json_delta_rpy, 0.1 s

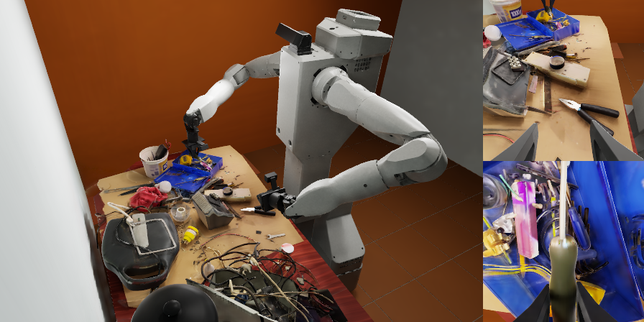R 497 -310 87, 0 3 -100, 93 37 1, 22. L 346 260 216, 13 -90 -41, -99 -14 0, 45. Camera 802 1265 1134, -28 -78 -56, -94 34 0

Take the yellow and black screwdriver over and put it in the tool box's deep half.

{"right": {"position": {"x": -2.4, "y": -1.2, "z": -15.0}, "rotation": {"roll": -0.6, "pitch": 0.3, "yaw": 0.0}, "grip": 0.00}, "left": {"grip": 0.51}}
